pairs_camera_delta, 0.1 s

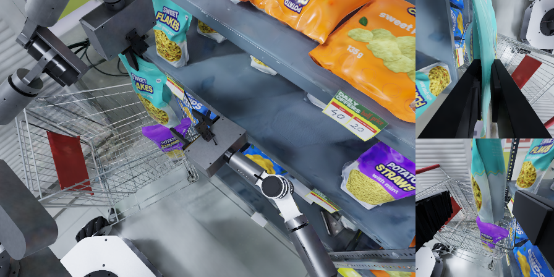R -61 -41 727, -68 -49 54, 70 -65 30, 72. L -177 -189 650, -1 41 91, -65 69 -32, 8. Camera 809, 0 -41 -91

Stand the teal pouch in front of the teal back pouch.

R: position x=-5 y=-9 z=-3 rotation rx=+0.6 ry=+0.2 rz=+0.1 | L: grip=-8
